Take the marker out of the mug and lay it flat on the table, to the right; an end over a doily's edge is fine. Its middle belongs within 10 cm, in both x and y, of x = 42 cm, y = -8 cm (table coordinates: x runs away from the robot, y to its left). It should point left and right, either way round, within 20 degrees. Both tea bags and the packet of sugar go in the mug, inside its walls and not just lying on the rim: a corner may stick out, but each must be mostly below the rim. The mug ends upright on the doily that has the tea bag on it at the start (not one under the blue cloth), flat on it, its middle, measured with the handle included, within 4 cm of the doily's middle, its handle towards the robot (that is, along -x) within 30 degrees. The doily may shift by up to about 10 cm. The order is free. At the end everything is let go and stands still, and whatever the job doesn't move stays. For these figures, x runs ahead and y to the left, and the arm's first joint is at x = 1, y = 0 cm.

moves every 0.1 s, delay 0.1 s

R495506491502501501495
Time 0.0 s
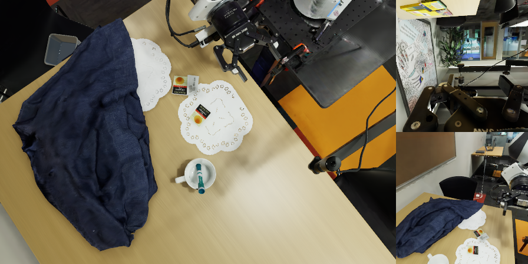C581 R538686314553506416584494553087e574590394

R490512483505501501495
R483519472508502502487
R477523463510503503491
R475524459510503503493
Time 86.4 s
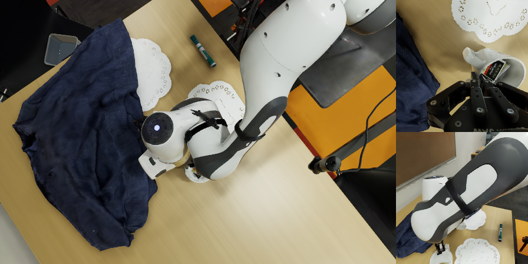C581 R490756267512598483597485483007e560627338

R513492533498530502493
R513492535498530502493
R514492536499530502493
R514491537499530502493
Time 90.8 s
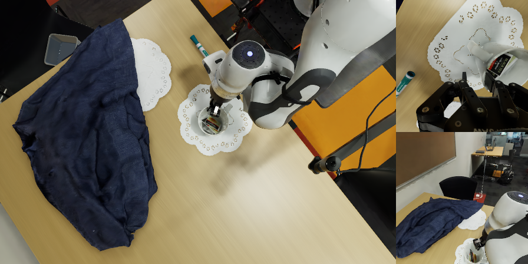C581 R510764314480598491478486403042e581612343

R502498501
R502498501
R501498500
R501498500
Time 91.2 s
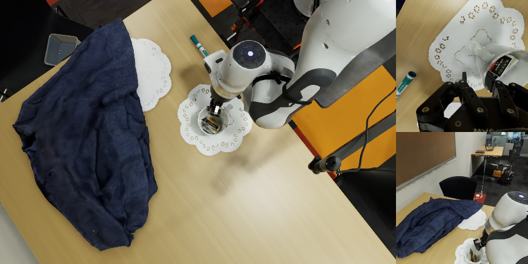C581 R510764315480598491478487403042e581612343

R500498499
R500497499
R500497499
R500498499
hold
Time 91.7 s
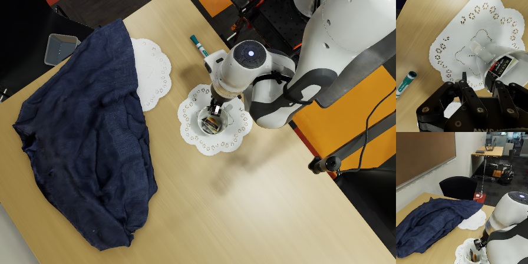C581 R510764315480598491478487403042e582611343

hold
hold
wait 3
R501490500
R502480500
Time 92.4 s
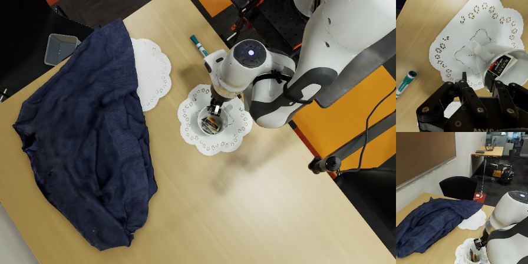C581 R510763315480598491478486403042e582611344

R507461503500500499510
R513448505499500498510
R522442510499500497534
R530443513498500496526
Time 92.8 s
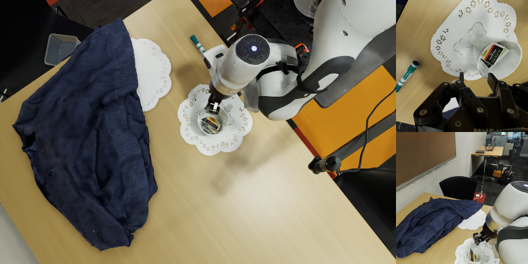C581 R508752315476597492478487403052e588605349

R531457513498500495535
R529469510498500495526
R521483506499500495517
R511492501499500497508
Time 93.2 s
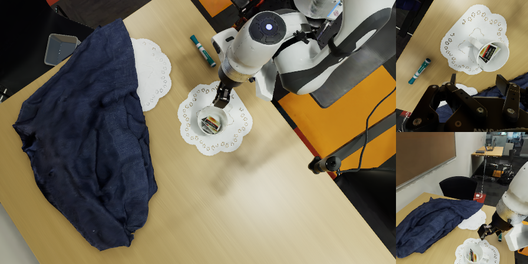C581 R515739319479597491477486404083e596596364

R502495497
R496495496
R494495494
R494495493
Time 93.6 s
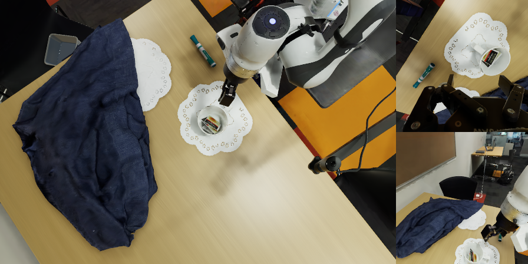C581 R518739321481598491477487404088e596594368

R495495493
R495495493
R496496495
R498498497
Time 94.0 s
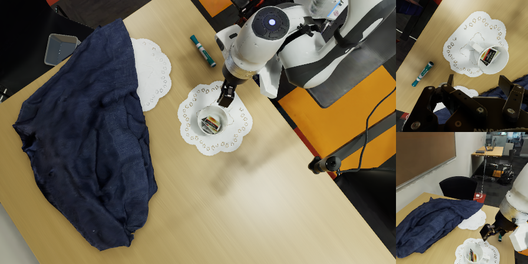C581 R516738320480598491477486404088e596594368

hold
hold
hold
hold
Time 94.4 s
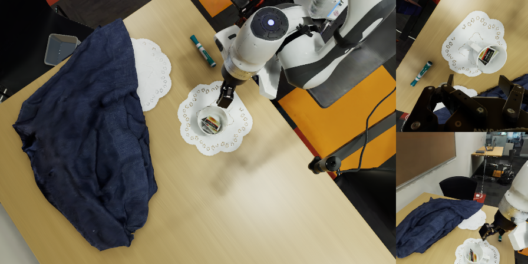C581 R516737319480598490477486404088e596594368

hold
hold
hold
hold
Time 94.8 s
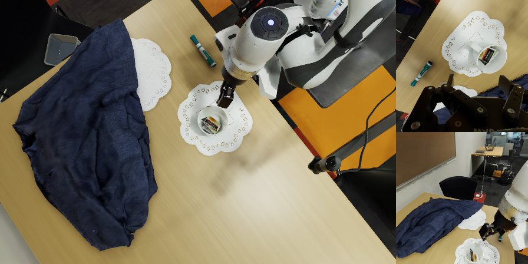C581 R516737319480598490477486404088e596594368

hold
hold
hold
hold
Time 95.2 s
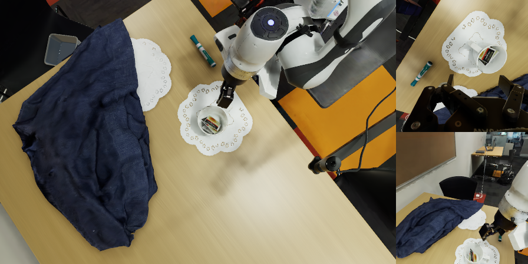C581 R516737319480598490477486404088e596594368

hold
hold
hold
hold
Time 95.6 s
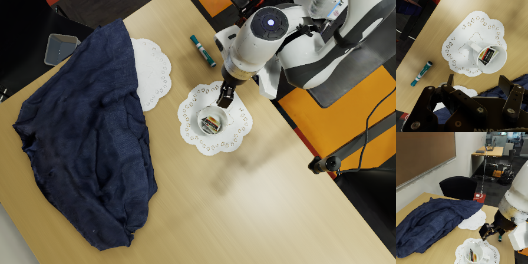C581 R516737319480598490477486404088e596594368

done
